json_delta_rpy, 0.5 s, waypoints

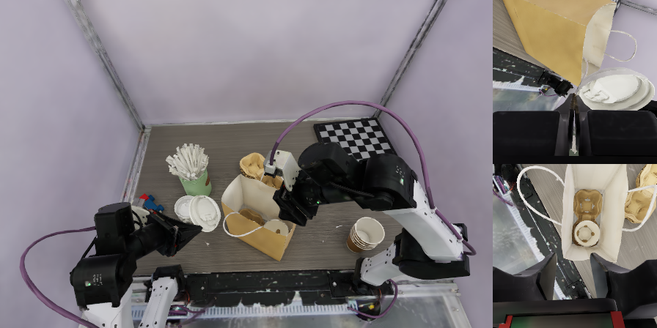R 117 -34 380, 26 63 -73, 90 -42 -5, 45. L 88 188 334, 60 -51 -61, 53 -32 79, 2. Camera -138 49 940, 56 1 -83, -2 -100 -3

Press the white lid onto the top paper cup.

{"right": {"position": {"x": -49.2, "y": 19.2, "z": 69.8}, "rotation": {"roll": 21.5, "pitch": -9.5, "yaw": 9.7}, "grip": 0.97}, "left": {"position": {"x": 21.9, "y": -47.8, "z": 72.4}, "rotation": {"roll": -13.6, "pitch": -17.4, "yaw": -16.7}, "grip": 0.01}}
